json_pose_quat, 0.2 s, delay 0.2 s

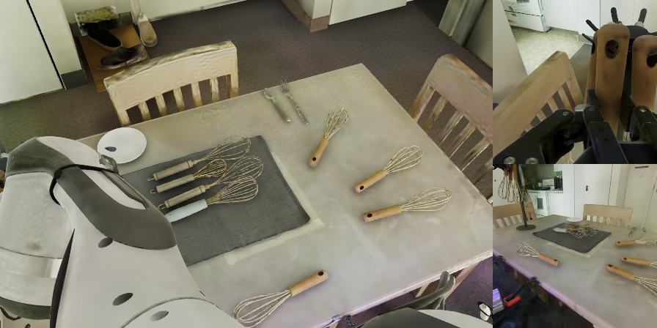R 467 399 377, 77 51 -38, 51 -85 -12, 23. Camera -28 204 958, 59 -24 -77, -37 -93 0
{"arm": {"position": [0.467, 0.399, 0.377], "rotation": [0.195, -0.810, -0.187, -0.520], "gripper": 0.023}}

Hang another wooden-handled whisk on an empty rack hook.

{"arm": {"position": [0.465, 0.385, 0.365], "rotation": [0.169, -0.820, -0.181, -0.516], "gripper": 0.000}}
